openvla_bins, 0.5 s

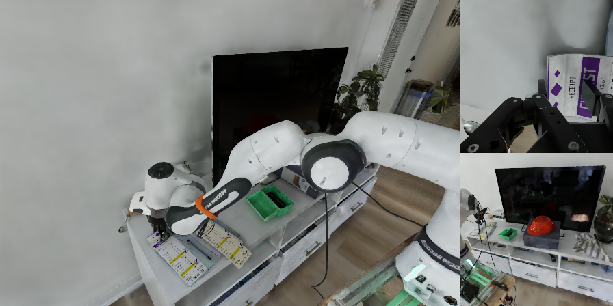R -264 304 833, -21 75 62, 72 55 -42, 43. Camera 731, 5 -85 -53

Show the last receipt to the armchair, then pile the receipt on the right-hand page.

128 128 128 128 128 128 126
